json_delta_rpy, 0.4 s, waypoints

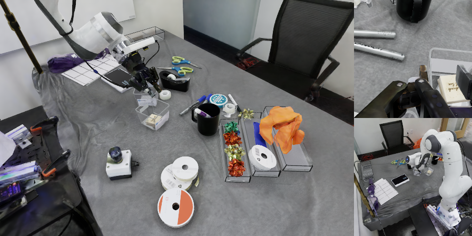R 572 -91 118, 19 -75 -63, -93 -34 11, 40. Camera 267 -716 612, 39 62 -68, 82 -58 -5

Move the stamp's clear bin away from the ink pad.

{"arm": {"position": {"x": 12.9, "y": -35.1, "z": -46.1}, "rotation": {"roll": 0.6, "pitch": 0.2, "yaw": -0.7}}}
